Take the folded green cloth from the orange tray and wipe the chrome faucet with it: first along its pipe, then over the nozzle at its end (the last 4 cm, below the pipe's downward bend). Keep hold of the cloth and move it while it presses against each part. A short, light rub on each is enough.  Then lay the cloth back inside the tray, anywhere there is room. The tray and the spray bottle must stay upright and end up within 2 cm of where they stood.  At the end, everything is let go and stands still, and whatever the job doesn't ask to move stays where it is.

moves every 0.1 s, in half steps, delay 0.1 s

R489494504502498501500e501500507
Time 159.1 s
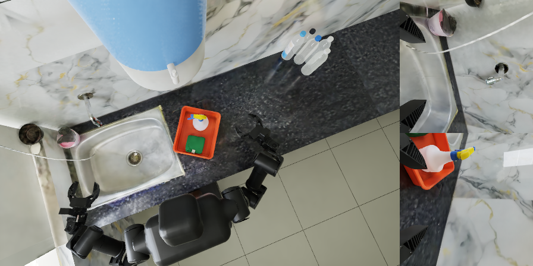C580 R558776317433527569571497570094e573803210 L358778235502526597600500498095e418799134

R462478516504492506500e503498523
R423454532509482510500e507494549
R388434541511472514500e510488572
R359420539511464516500e513480591
R339412530507460514500e514470604
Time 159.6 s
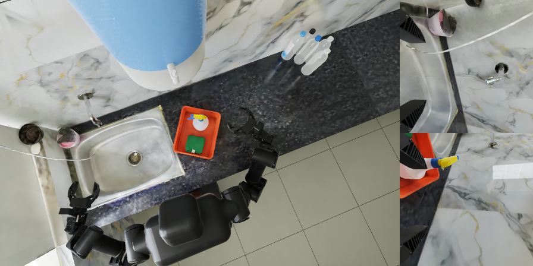C580 R541766323422517560561498580094e575801220 L358778235502526597600500498095e418799134

R328412515505458509500e516458609
R327420497501458503500e516446609
R336438481497460497500e517436606
R352458470493464491500e519426598
R374484465488470482500e522420586
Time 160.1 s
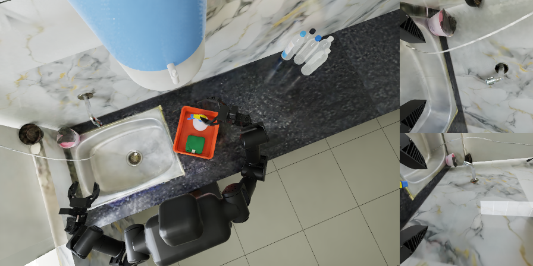C580 R499746323405512529529500596094e579789246 L358778235502526597600500498095e418799134

R402506464486476477500e523416573
R431520468487484475500e523418558
R458532477486492472500e522424544
R479536484487496475500e521430533
R492532492490498478500e519442521
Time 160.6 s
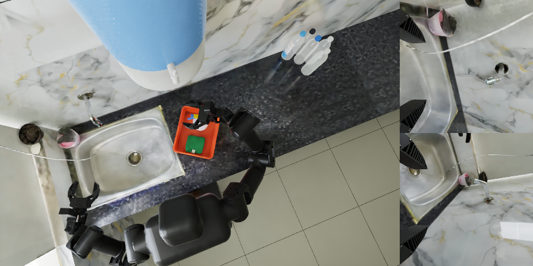C580 R479750315406534511514508599094e584769261 L358778235502526597600500498095e418799134

R502528496492500483500e513458515
R503516499496502489500e508474508
R502508501e503490503
hold
hold
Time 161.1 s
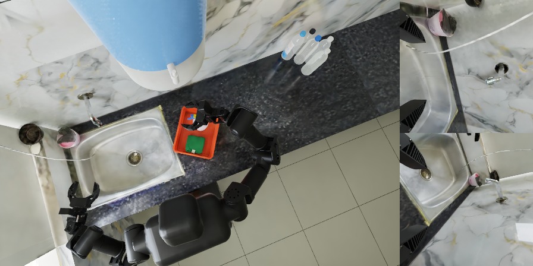C580 R479754314410543509515511598094e587761264 L358778235502526597600500498095e418799134

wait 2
R496502498e499498502
R489506491496498498500e495496507
R476510481495494496500e488492512
R462516472494492493500e484488517
R454524460492492492500e480484520
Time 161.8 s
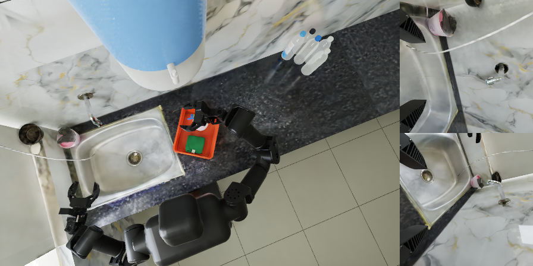C580 R476756311411546506513513598094e586760266 L358778235502526597600500498095e418799134

R451532452491490490500e477482523
R450538445491488485500e474476526
R450544439493488482500e470468528
R458550436493490477500e469464530
R468558434494490473500e468460530
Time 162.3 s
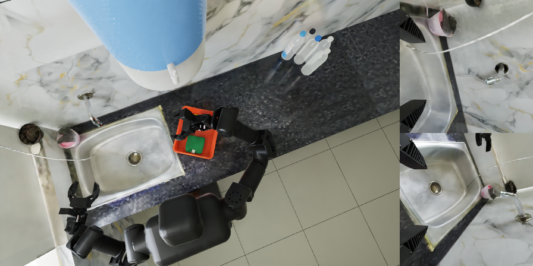C580 R464765298417556495507519598094e580754272 L358778235502526597600500498095e418799134

R480562437496490470500e467454527
R496568439497492466500e467450525
R510568448499494462500e468448523
R525568457500494461500e470444520
R539564467502496460500e473442517
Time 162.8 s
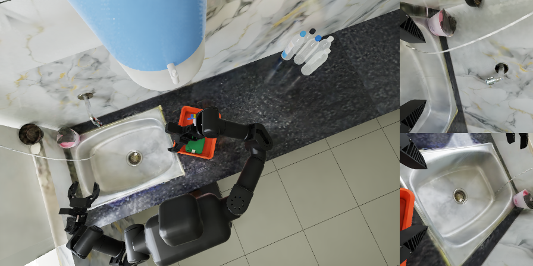C580 R462781283438577487507521597094e572743278 L358778235502526597600500498095e418799134

R552560477504500460500e477444512
R558552486506500461500e482444507
R567544496508502462500e482446505
R568536503509504465500e486448503
R569528508508504466500e489452500
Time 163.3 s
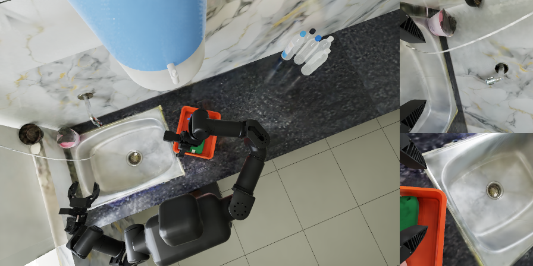C580 R476795278467594491513514598094e567729280 L358778235502526597600500498095e418799134

R565520511506504470500e490458498
R558512512506506476500e494464498
R547508512506506481500e497470497
R535506509505504485500e494478498
R520502504502502490500e496488498
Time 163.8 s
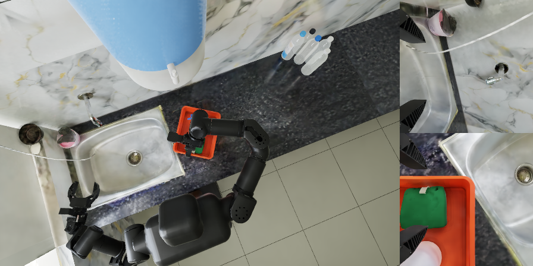C580 R491799280489599497520505598094e566720280 L358778235502526597600500498095e418799134

R508500501e498496499
hold
hold
hold
hold
R494506508501498498460
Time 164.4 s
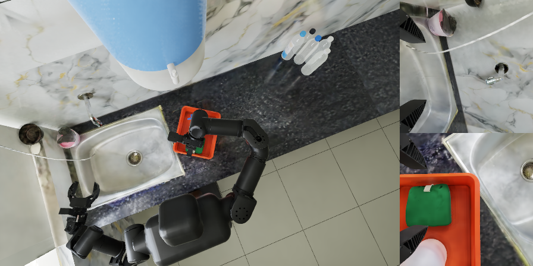C580 R492799281492600498521504598094e565719280 L358778235502526597600500498095e418799134

R491510516502496496460
R487516516500496496464
R487518514501498494479e470488504
R491522511501498494494e471482502
R494520513502496494500
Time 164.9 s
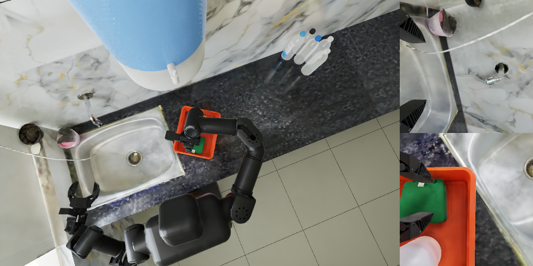C580 R490802284496600499518502598055e559719281 L358778235502526597600500498095e418799134

R497524507502496494500
R497524503501496494500
R499518502e483484499
R500516500e493478497
R501514503
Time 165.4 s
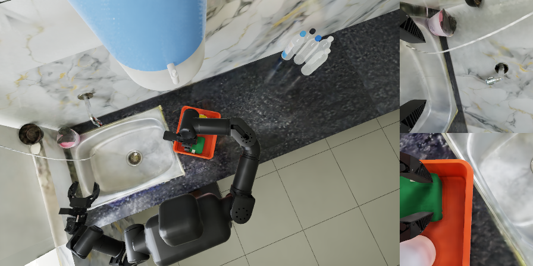C580 R489807286500600499516501599054e554717282 L358778235502526597600500498095e418799134

R500518500
R499512497
R500512496e497486497
R499514497e495482496
R503514499
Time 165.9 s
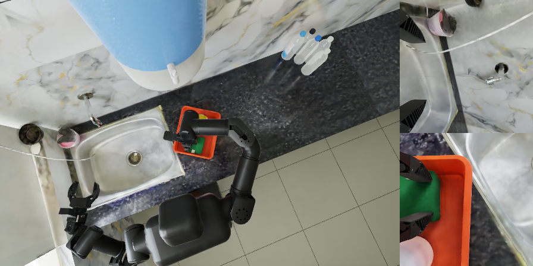C580 R489810286500600500516500599054e553716281 L358778235502526597600500498095e418799134

R503514499
R503516497
R505518498
R506518496e496492498
R506518496e494488498
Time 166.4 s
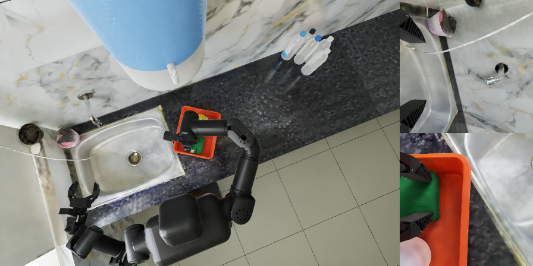C580 R488811286499600500516500599054e553715281 L358778235502526597600500498095e418799134

R508514497499500497460
R508512497499500497460
R509512495499500497460
R511514494499500497467
R511512494499500497468
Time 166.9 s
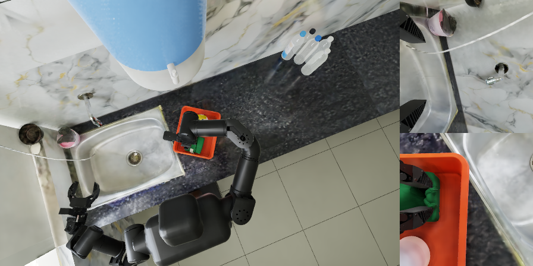C580 R488811287499600501516499599032e552712281 L358778235502526597600500498095e418799134

R511512494497500497468
R511512494497500497468
R511500494
R511488494
R509490495
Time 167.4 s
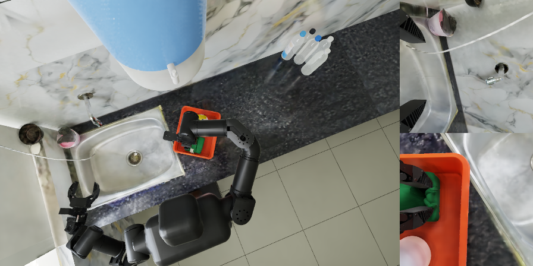C580 R488811286499600500516500599032e552712281 L358778235502526597600500498095e418799134

R501496498
hold
hold
hold
hold
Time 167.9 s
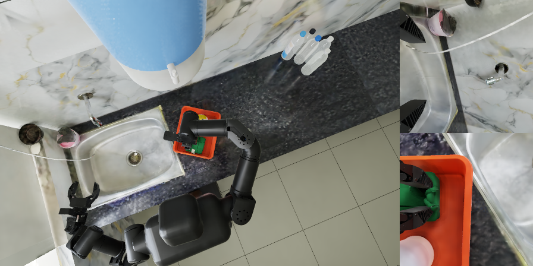C580 R489810286500600500516500599032e553711280 L358778235502526597600500498095e418799134

hold
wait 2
R492490503501498507490e518500499
R471458511508496527490e556500492
R447414521515496550490e600500480
R438368528523492562490e626502465
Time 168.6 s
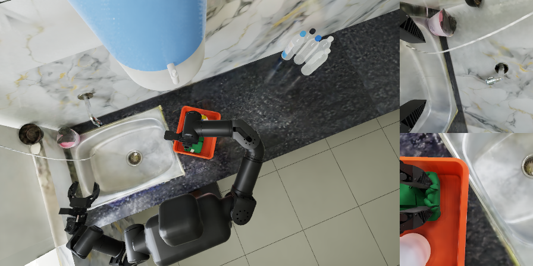C580 R486805288487599503515499599032e560712279 L358778235502526597600500498095e418799134

R446344529531490564490e627506453
R463352521533490556490e608510451
R481398509523494536490e571510463
R493454501511496516490e529504484
R498488499
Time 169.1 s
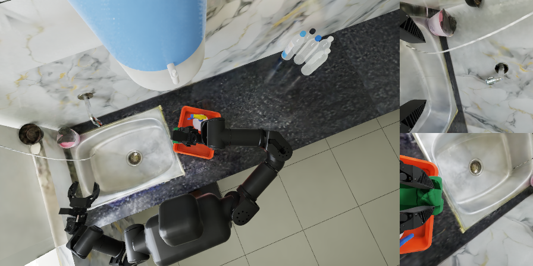C580 R476775293447582521512483598032e585713270 L358778235502526597600500498095e418799134

R498496499
R497496501
R497496501
R497496501
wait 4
R489496504499500502490e494498504
R459488519500502509490e479502513
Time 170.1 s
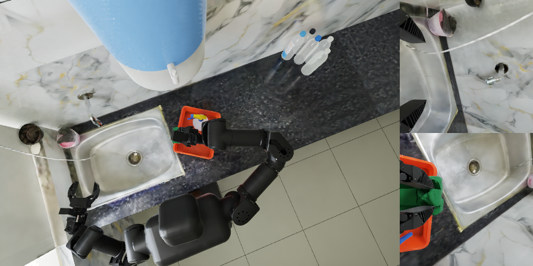C580 R476774293446581521511482598032e584714270 L358778235502526597600500498095e418799134

R415476539500502520490e461508524
R380468555500500530490e445520535
R353458563500500539490e430530540
R335454564500500546490e418542543
R327450562498500549490e406556540
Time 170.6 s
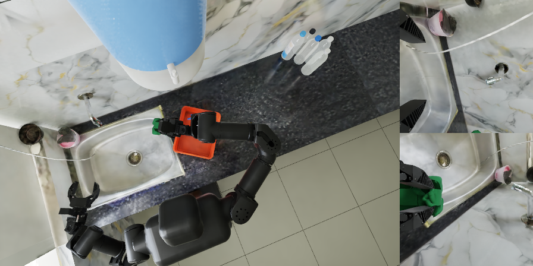C580 R448764305427564523516484597032e572718277 L358778235502526597600500498095e418799134

R331452557497500551490e402568536
R342456551495500552490e402576525
R362464542494500550490e404580515
R386474537495502546490e413582504
R411482529496504540490e424576495
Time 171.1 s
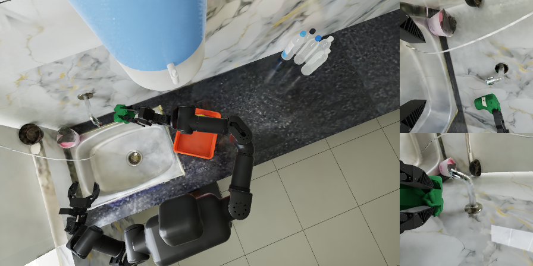C580 R407750317405525521520493598032e549734283 L358778235502526597600500498095e418799134

R434494521495504531490e437566490
R456498516496502524490e453550488
R476502511496502514490e473532493
R492508508e489514495
R499504502
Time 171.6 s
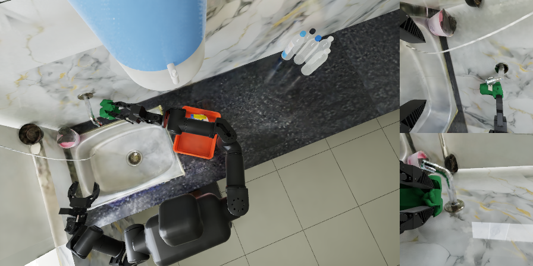C580 R394747321403504523523500597032e536747282 L358778235502526597600500498095e418799134

R501504503
R501504503
R499504502
R499504502
hold
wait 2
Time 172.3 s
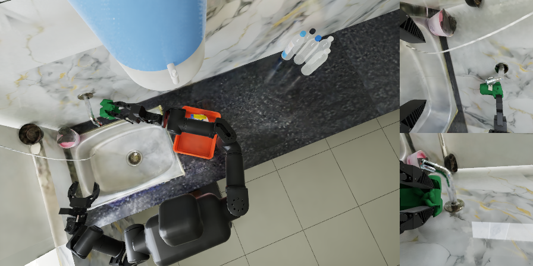C580 R394747321403504523523500597032e535747282 L358778235502526597600500498095e418799134

hold
R495494507
R491486511
R487478514
R485476515
R480484511
R477486507
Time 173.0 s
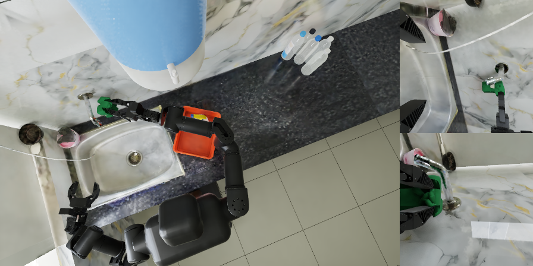C580 R391745324403504523523500597032e532745281 L358778235502526597600500498095e418799134

R478492501
R478494499
R479496498
R481496498
R489496500
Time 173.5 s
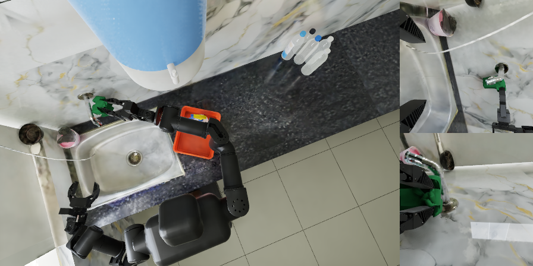C580 R386744324403504523523501597032e526744280 L358778235502526597600500498095e418799134

R487496499
R486496498
R486496496
R490496493
R490496489
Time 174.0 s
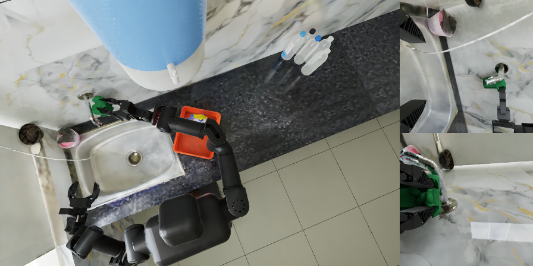C580 R383744324403504524524501597032e523744279 L358778235502526597600500498095e418799134

R490496489
R491496490
R495496491
R496496489
R497496486
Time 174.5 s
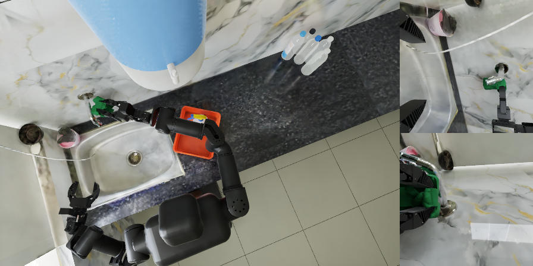C580 R381744323403504524524501597032e522744279 L358778235502526597600500498095e418799134

R498496484e505488504
R498498488e503488503
R498498488
R499498487
R497498486
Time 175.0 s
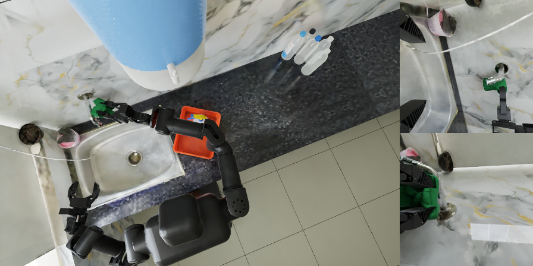C580 R381743321403504524524500597032e522743279 L358778235502526597600500498095e418799134

R497500486
R499500487
R498500488
R498502490
R497502492
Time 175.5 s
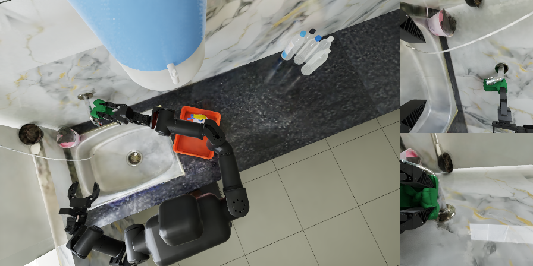C580 R381743319403504524524500597032e523743280 L358778235502526597600500498095e418799134

R497502492
R497502492
R497502492
R499502493
R499502493
R498500495
R497500497
R497500497
R497500497
R497500497
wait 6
R500500509
R503500519
R499500528
R496498535
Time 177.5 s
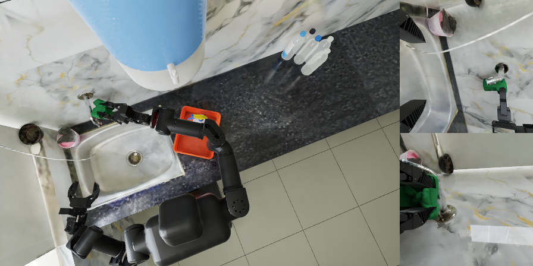C580 R381744320403504522522500597032e522743279 L358778235502526597600500498095e418799134

R495496537
R493496536
R491496516
R491496496
R492494483
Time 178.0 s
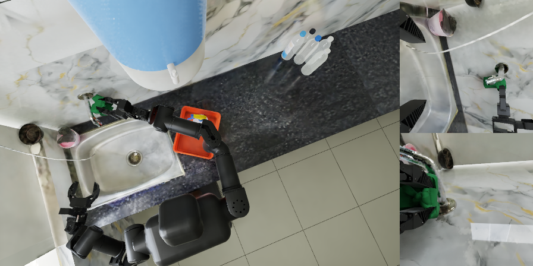C580 R379744326403504523523501597032e518742278 L358778235502526597600500498095e418799134

R494494473
R496494463
R499494462
R500494461
R500496459
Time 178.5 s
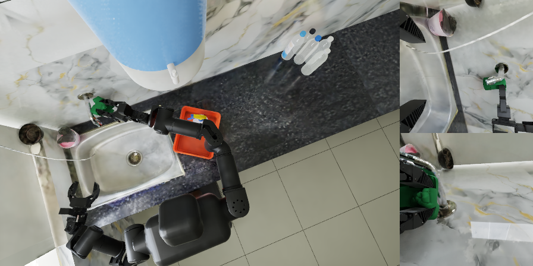C580 R380744322403505526526500597032e520742279 L358778235502526597600500498095e418799134

R504500465514490497490
R510504472530486491490
R511506485537486490490
R513508499537488490490
R512516507535490489490e507474505
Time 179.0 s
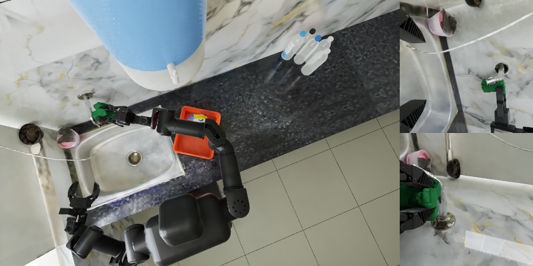C580 R382746315402506517515479597032e524740280 L358778235502526597600500498095e418799134

R509516508535492489490e503476503
R506516511538492488490
R504516511535492489490
R502516512535492489490
R498516510537492490490
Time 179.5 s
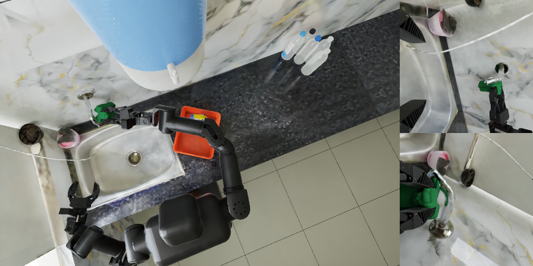C580 R382751313401513509501449586032e523736280 L358778235502526597600500498095e418799134

R496514509537492490490
R496514509535492489490
R496512509537492490490
R494510508537490490490
R495506507535490489490
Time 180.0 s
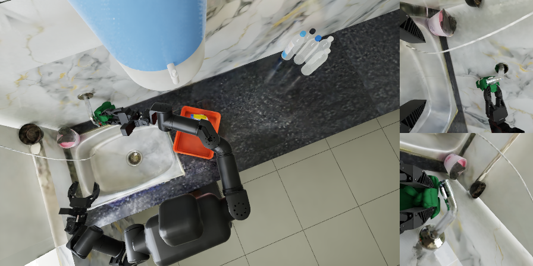C580 R380757312402521504487425565032e519733279 L358778235502526597600500498095e418799134

R495502507537492490490
R496496505537492490490
R495494502537492490490e489488495
R493488497522496494490e494496498
R489482491
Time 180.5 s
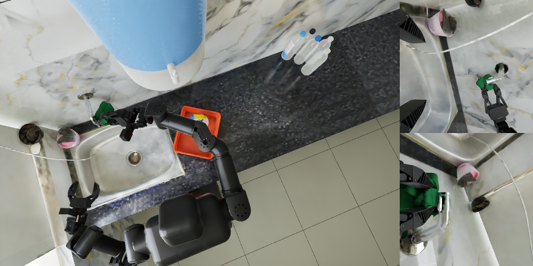C580 R378759310405530503473411537032e515730277 L358778235502526597600500498095e418799134

R495500487
R503512488
R506518485
R505522483
R500502491
